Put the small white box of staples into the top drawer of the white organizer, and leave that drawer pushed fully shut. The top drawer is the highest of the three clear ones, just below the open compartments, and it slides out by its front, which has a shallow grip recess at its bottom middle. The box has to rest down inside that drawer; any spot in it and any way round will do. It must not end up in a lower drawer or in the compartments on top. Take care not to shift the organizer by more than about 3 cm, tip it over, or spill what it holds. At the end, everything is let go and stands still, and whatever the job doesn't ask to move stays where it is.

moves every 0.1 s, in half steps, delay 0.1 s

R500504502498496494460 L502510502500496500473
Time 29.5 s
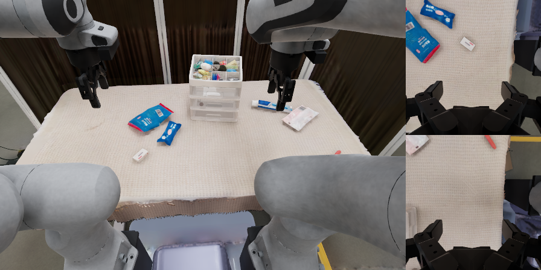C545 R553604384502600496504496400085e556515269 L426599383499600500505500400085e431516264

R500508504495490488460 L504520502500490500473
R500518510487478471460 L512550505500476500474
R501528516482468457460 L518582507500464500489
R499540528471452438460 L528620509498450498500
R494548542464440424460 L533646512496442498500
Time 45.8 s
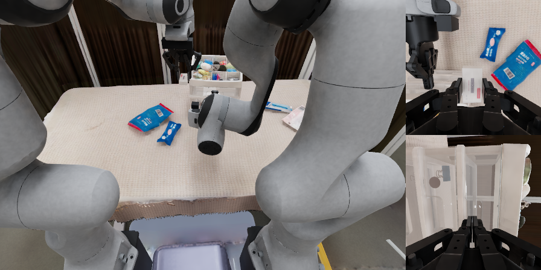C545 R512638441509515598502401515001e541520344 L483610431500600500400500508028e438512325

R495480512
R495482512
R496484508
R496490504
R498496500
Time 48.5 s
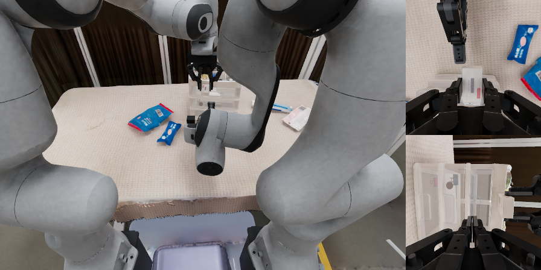C545 R508636421505514599498401514001e539515334 L504623430503600497401503510028e443517336

R513498477500508506499 L503496516506496508490
R513498481500508506499 L499494512506496508490
R513500481500508506499 L500494510506496508490
R511500483500508506499 L500494510506496508490
R511500483500508506499 L500494508504496508490
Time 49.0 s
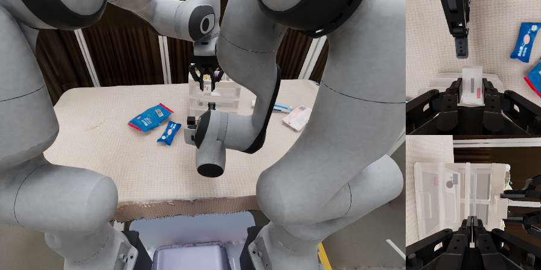C545 R509635420506514599499401514001e539514332 L504623431502600498400503509028e443518337

R509498484500506504499 L500496506504496506490
R507498488 L500498504
R506498494
R506498500 L496500500
R504500504 L496500500
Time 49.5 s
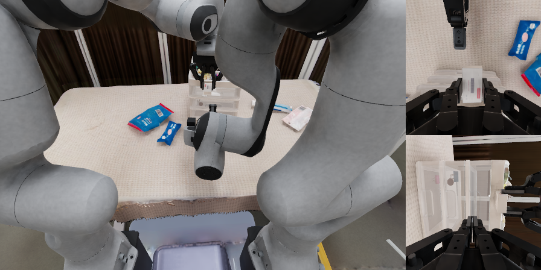C545 R509635417508514599501401514001e538514331 L505622432500600500400500508028e444518337

R502502504
R502502504
R500502502
R498502502
R496502502
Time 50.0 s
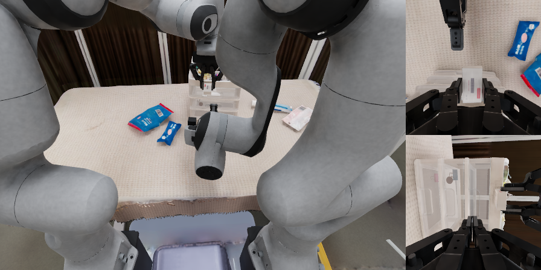C545 R510635417508514599501401514001e538514331 L504622432500600500400500507028e443518338

R496502502
R498502502
R498502502
R498502502
R498504510 L486494497
R497506516 L472486499
R498510536 L436466495
R495514554 L404446491500504500490
R494522572 L389432484
R492532584496498498499 L387428476500506496490
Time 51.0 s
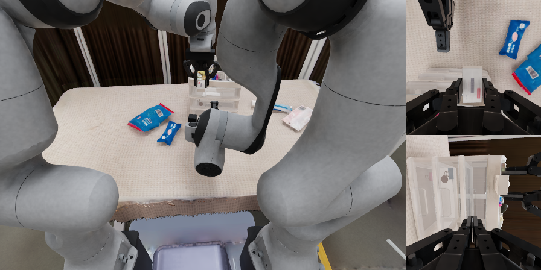C545 R511633422509512599503401512001e539514332 L494618435498600500400498507028e441516336

R494538584 L411442468500504494490
R496540582494498496499 L438460463500504494490
R497538570494498496499 L468478462500502494490
R499534558494498496499 L488490465498502494490
R498532550494496496499 L496496468498504494490
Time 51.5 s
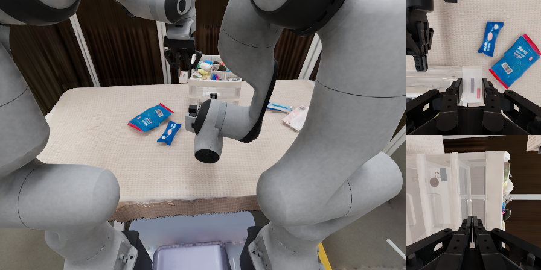C545 R511634434511512599503401511001e539517338 L482611435497600501400497508028e438513329

R496530544494496496499 L497496472498504494490
R498528540494494496499 L499496474498502492490
R498526536494494496499 L499494474498502492490
R499526530494496496499 L497494478500502494490
R497526524496496496499 L495494486
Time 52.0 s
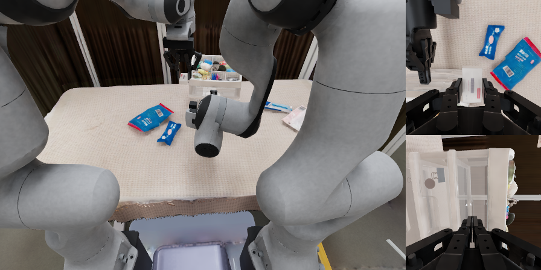C545 R511634438511512599504401512001e539518341 L482611432499600499400499509028e438512327

R495528518496496496499 L498494492
R495528516496496496499 L504498498
R497528516496496496499 L506502502
R495526516496494496499 L506504504
R497522514496496496499 L504506506
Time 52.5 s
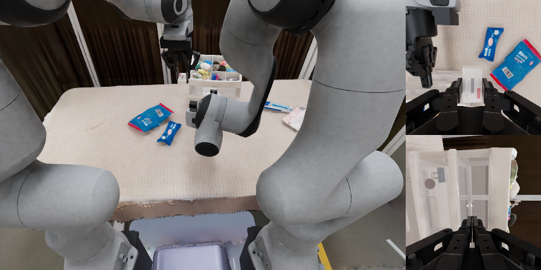C545 R511635439510513599503401513001e540519342 L482610430500600500400500509028e438511324

R500518510 L502504506
R498510506 L502504506
R496502502 L502504506
R494496498 L504504506
R494494496 L504504506
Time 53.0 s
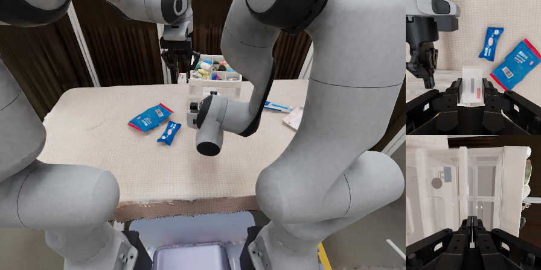C545 R511638441509514599501401514001e540520345 L482610430500600500400500509028e438511324

R498492496 L504504506
R502494496 L504504506
R504494496 L504502504
R504494496 L504500504
R504494496 L502498504
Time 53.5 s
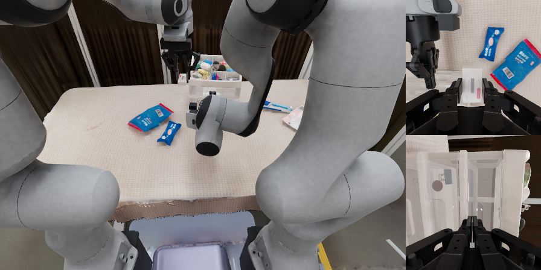C545 R510638441509514599501401514001e540520345 L482611431500600500400500509028e438511325

R502494496 L502496504
R502494496 L502496504
R502494496
R502494496
R502494496
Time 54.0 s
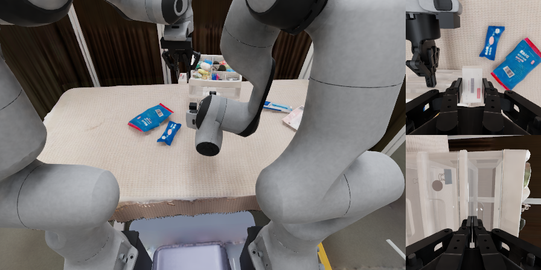C545 R510638441509514599501401514001e540520345 L482610431500600501400500509028e438512325

R502494496
R502496496
R502498496
hold
hold
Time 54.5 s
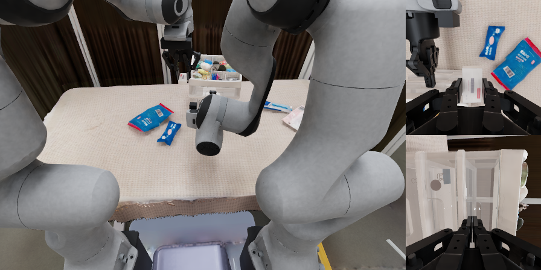C545 R511638440509514599501401514001e540520344 L482610431500600500400500509028e438512325

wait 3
R500500504
R502500508
R501500512
R501498514
R501496518
R501494520
R501490520
R501488518
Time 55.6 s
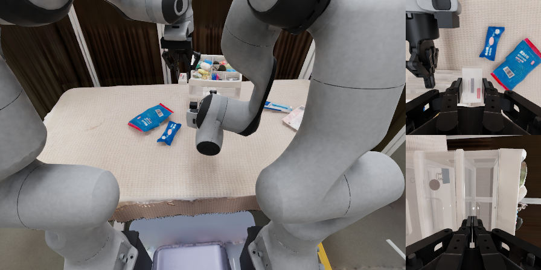C545 R511637441509514599501401514001e540519344 L482610431500600500400500509028e438512325

R501490516
R501492516
R501492516
R501492516
R501492516
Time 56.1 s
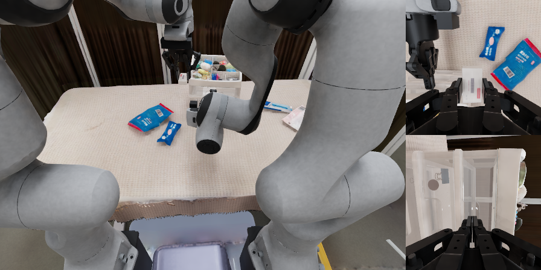C545 R511637441509515599501401515001e541519343 L482610431500600500400500509028e438512325

R501492516
R501492516
R501492514
R502494510
R500498506
hold
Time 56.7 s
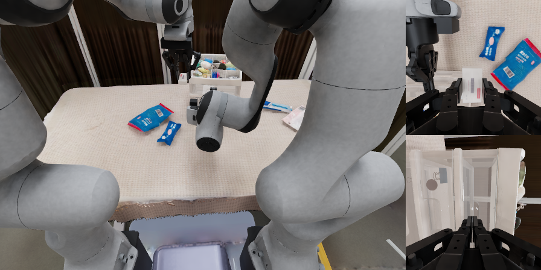C545 R511635443509514599501401514001e541519343 L482610431500600500400500509028e438512325

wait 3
R498500500
R498498498
R498496498
R500494498
R498494496
R498492494
R498492490
R499490486
R499490482
R497490476
R497490472
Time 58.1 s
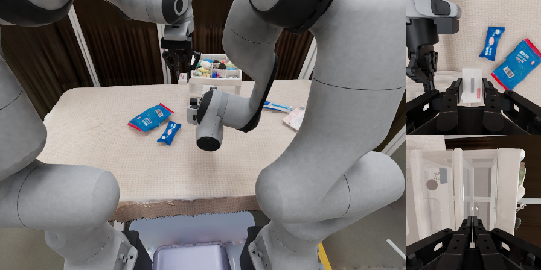C545 R511636443509515599501401515001e541519343 L482610431500600500400500509028e438512325

R498490466
R498488466
R496486464
R496482468
R497484472
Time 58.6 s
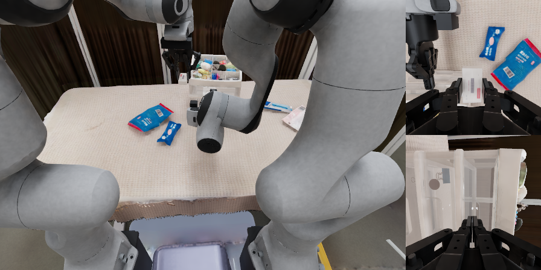C545 R511637441508516598500401516001e541519343 L482610431500600500400500509028e438512325

R497484474
R497484476
R497484476
R497484476
R497484480
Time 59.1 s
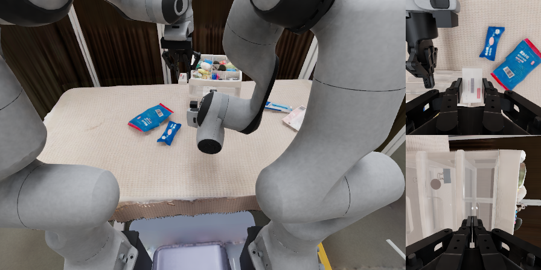C545 R511637440508516598500401516001e541518342 L482610431500600500400500509028e438512325

R499484484
R498486492
R500490498
hold
R502502504
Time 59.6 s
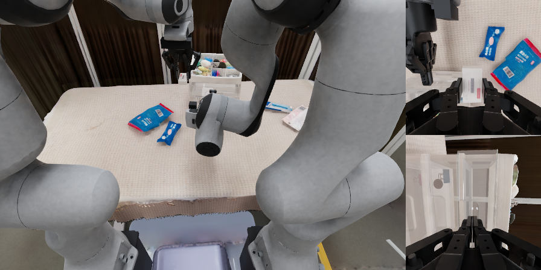C545 R510634437509513599501401513001e540517340 L482610431500600500400500509028e438512325

R502508502
R502508502
R502508502
R502508502
R502508502
R502508502
R502508502
R500508498
R500508494
R499508482
R497508472
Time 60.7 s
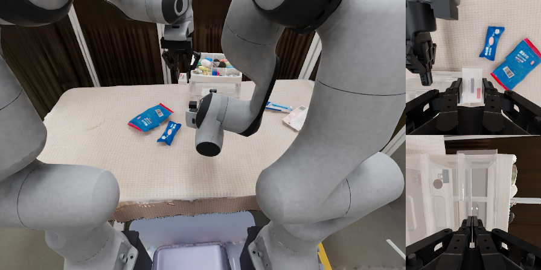C545 R511634437509514599501401514001e540517339 L482610431500600500400500509028e438512325

R496504462
R494498456
R492492454
R490486453
R490484451 L508504498
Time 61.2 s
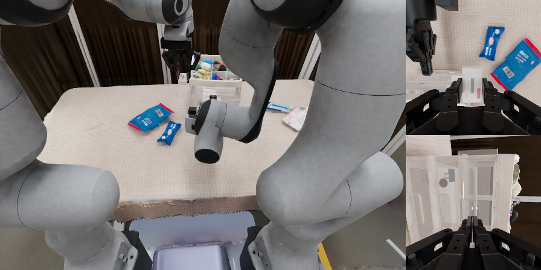C545 R510637430510515598501401515001e539517338 L482610431500600500400500509028e438512325

R490484449 L516508499
R491486447 L542520500
R491486447 L562532503
R492488452 L584544506
R492488456 L600556511
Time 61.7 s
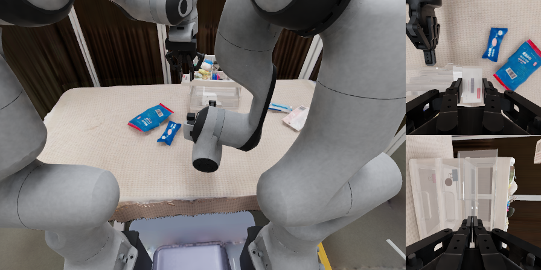C545 R510637422510515598501401515001e538516335 L488612429499600500400499508028e439512327

R494488466 L597556517
R493488474 L589552522
R495488482 L569540523
R495488488 L551530525
R495488490 L533520522
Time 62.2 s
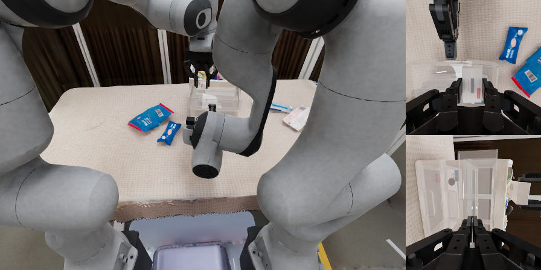C545 R509637419510515598501401515001e537515333 L501619429499600500400499509028e442515332

R495488490 L523516519
R495488490 L517512517
R494488492 L517512515
R496488496 L517512515
R496490498 L517514515
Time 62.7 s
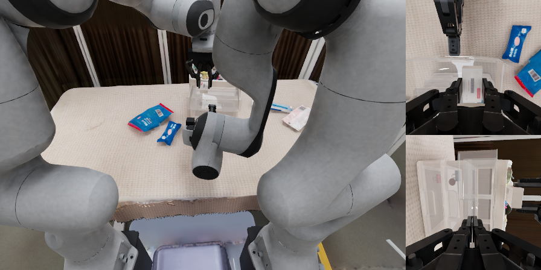C545 R509636418509515598501401514001e537514332 L502619430499600500400499509028e442516334

R498494500 L515514513
L511512511
L504506508
R498504502 L500502504
R498504502 L496496502
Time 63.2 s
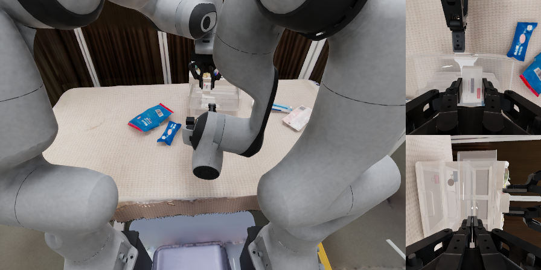C545 R509635418509514599501401513001e537514331 L504621432500600500400500509028e443517336

R498504502 L496494500
R498504502 L496494498
R498504502 L496496496
R498504502 L496498494
R498504502 L496498494
R498504502 L496498494
R498504502 L496498496
R498504502 L496498496
R498508502 L496510496
R498512502 L498522496
R498514502 L500550496
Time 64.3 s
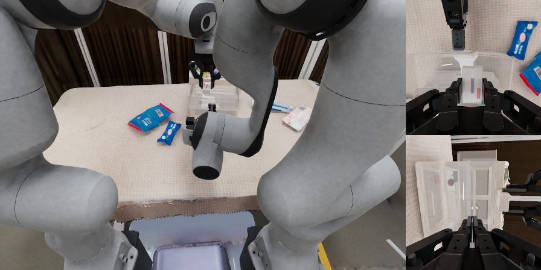C545 R509635418509514599501401513001e537514331 L504621432500600500400500509028e443518337

R498518502 L504574498
R498522502 L506582500
R498524502 L508580502
R500522502 L508564504
R500520504 L506550504
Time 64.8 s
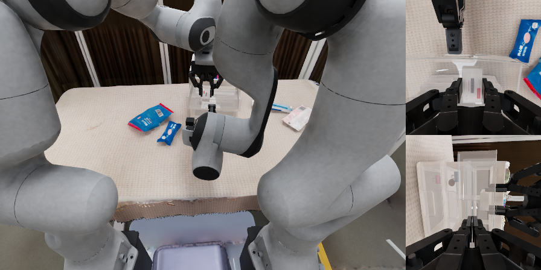C545 R509636417509514599501401514001e537514331 L504632431499600500400499510028e444519340

R500516506 L506532504
R500514508 L504520504
R500512508 L504514504
R500512508 L504512504
R500512508 L504512502
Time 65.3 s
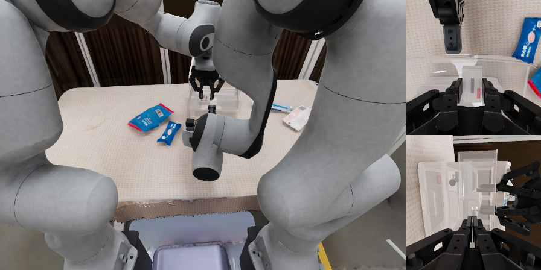C545 R509636417509514599501401514001e537515332 L504634432499600500400500510028e444520342

R500512506 L504512502
R500508506 L504512502500498500518
R500508502 L504510502500498500518
R502508500 L502508502500500500518
R504506498 L502502502500500500513
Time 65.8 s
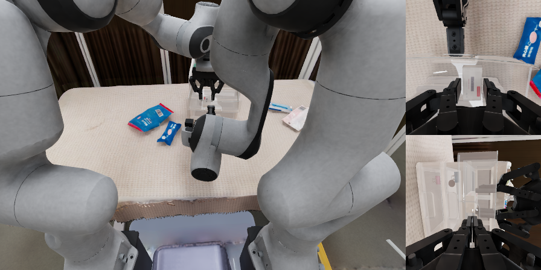C545 R508637418509513599502401513001e536516335 L504636432500600500400500509046e444521342

R504506498
R504504498
R502504498
hold
hold
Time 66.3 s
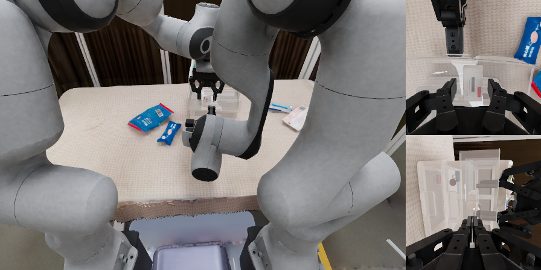C545 R509638418509514599501401513001e536516335 L504636432500600500400500509047e445521343

hold
hold
L500484502
L500472500
L498434498
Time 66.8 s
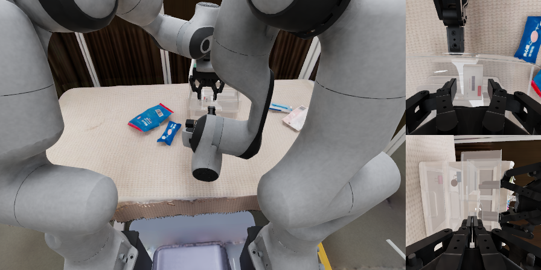C545 R508638418509514599501401514001e536516335 L505635433500600501400500509047e444520342

L494400494
L467374484
L443364473
L412376462496502496500
L386394456494504494500
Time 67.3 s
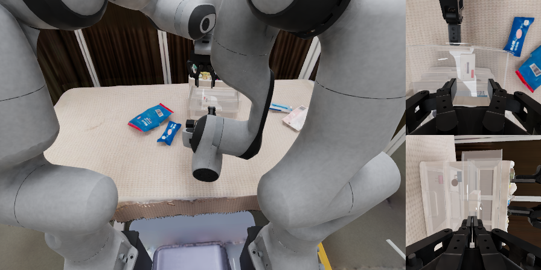C545 R509638418509514599501401514001e536516335 L499616434497600503400497507047e442516335

L384420454494504494500
L392442451494504494500
L424464450494504494500
L452478452494504494500
L478490457494504494500
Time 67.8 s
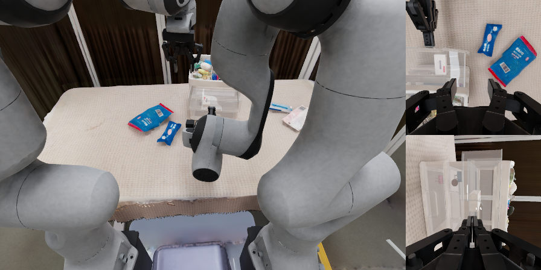C545 R509638418509514599501401514001e536516335 L481604432497600503400497507047e438511324

L492498462494506494500
L498502466492506494500
L498502468492506494500
L497500470494504492500
L499500472494504492500
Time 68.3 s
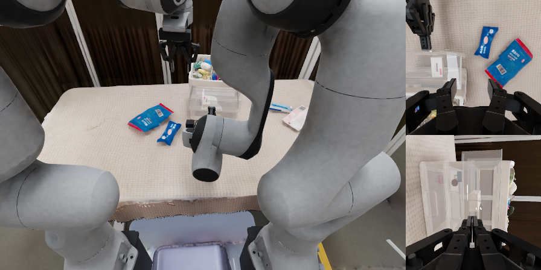C545 R509638418509514599501401514001e536516335 L480603431497600502400497507047e438510321

L497498476496504494500
L495498482
L497496488
L500498494
L504500498
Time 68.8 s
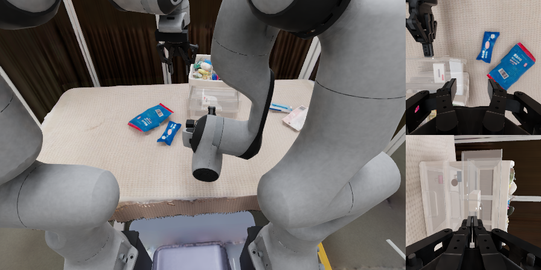C545 R509638418509514599501401514001e536516335 L479603427500600500400500509047e437510319

L504502502
L504502504
L502502504
L502502504
L502502504
L502502504
L502502504
L502502504
R500500504 L502502504
R500500510 L502502504
R501500524 L504502504
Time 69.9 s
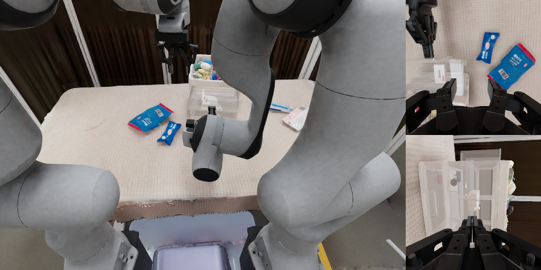C545 R509638418509514599501401514001e537516335 L480603427500600500400500509047e437510318

R504500536 L502502504
R505502552 L502502504
R505504566 L502502504
R504506574 L502502504
R504510578 L504502504
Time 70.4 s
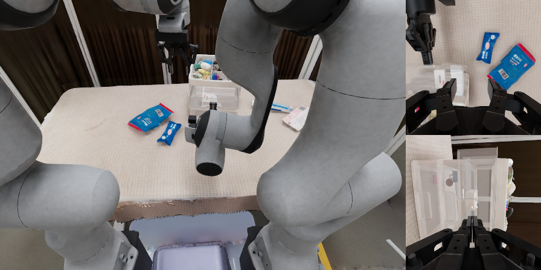C545 R510637424507514599502401514001e538516336 L480603427500600500400500509047e437510318

R504510578 L504502504
R502514576 L502500504
R501516566500504496499 L502498504
R497518560500504494499 L502498504
R497518552498504494499 L502498504
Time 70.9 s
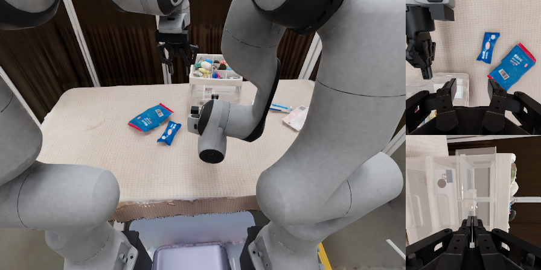C545 R511636433507514599503401514001e540517339 L480604427500600500400500509047e437510319

R496518550498502494499
R496514548
R496512548
R496510546500504494499
R496510542502504494499
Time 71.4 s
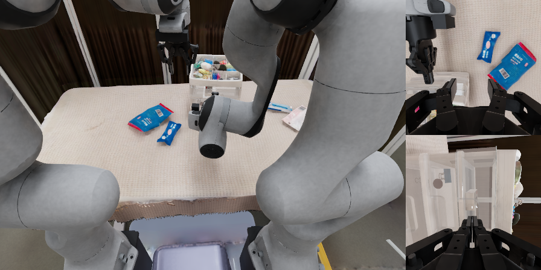C545 R512636438507515599503401515001e540518341 L480603428500600500400500509047e437510319

R496510536
R494512532
R495510528
R495510526
R495508526
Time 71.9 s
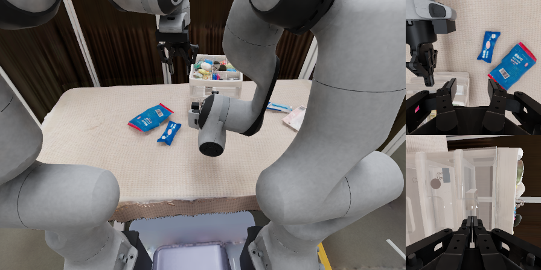C545 R512637439508515599503401515001e540519342 L480603428500600500400500509047e437510319

R495508526
R495508524
R493508516
R494508508
R494508500
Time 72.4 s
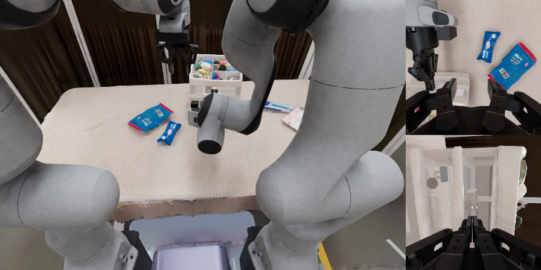C545 R512637443509513599501401513001e540520344 L480603428500600500400500509047e437510319

R496508496
R496508494
R496508494
R496506494
R496502494
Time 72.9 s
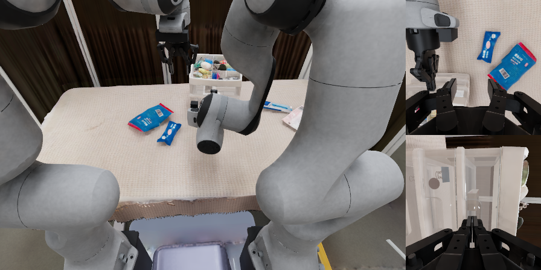C545 R512638443510513599501401513001e540520345 L480603428500600500400500509047e437510319

R496498496
R498496496
R500496496
R500496496
R502496496
R502496496
R502496498
R502496498
R502496498
R502496498
R502498494
R502498492
R503498486
R501500480
R502498466
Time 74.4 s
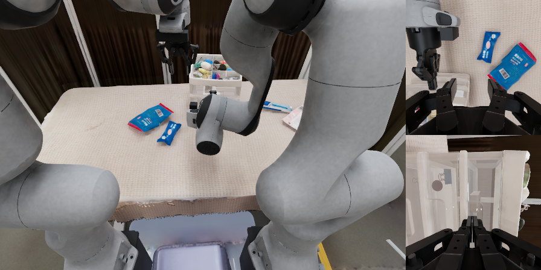C545 R511639442509514599500401514001e539520345 L480603428500600500400500509047e437510319

R502496456
R501492432
R502486412
R501484396
R501480390504502504499
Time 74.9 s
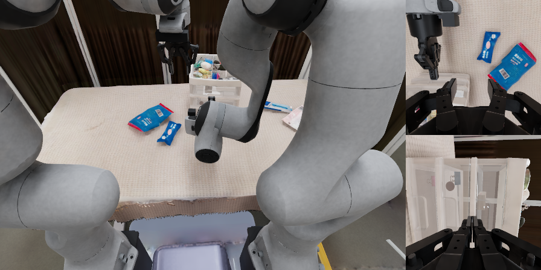C545 R509641431508515598499401516001e538519343 L480603428500600500400500509047e437510319

R505478404504502504539
R508478422504504506539
R512478453506504506537
R513478475506504504525
R515482489506504504514
